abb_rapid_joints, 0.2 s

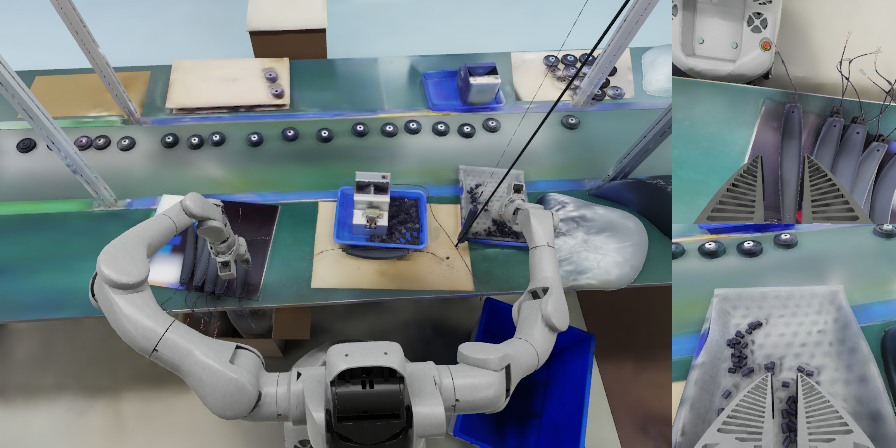R joints -17 -52 -19 -64 58 -56 -5, 673 -552 44, 59 -11 -80, -21 -98 -2, 28. L joints -81 55 159 -97 24 -46 -35, 444 358 110, 2 1 -100, -12 99 0, 48. Camera -95 39 1341, 49 0 -87, -4 -100 -2
T_ROB_R: MoveAbsJ [-16.6,-52.1,-19.3,-64.3,57.9,-55.7,-4.6], vmax, fine, tool0;
T_ROB_R: g_MoveTo 28.0;
T_ROB_L: MoveAbsJ [-81.0,54.6,158.6,-96.7,24.5,-46.1,-35.0], vmax, fine, tool0;
T_ROB_L: g_MoveTo 48.0;

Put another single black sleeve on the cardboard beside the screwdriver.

T_ROB_R: MoveAbsJ [-15.5,-51.6,-20.4,-63.0,56.9,-55.2,-3.9], vmax, fine, tool0;
T_ROB_R: g_MoveTo 29.5;
T_ROB_L: MoveAbsJ [-79.5,56.8,156.8,-95.1,26.4,-49.0,-35.0], vmax, fine, tool0;
T_ROB_L: g_MoveTo 47.8;
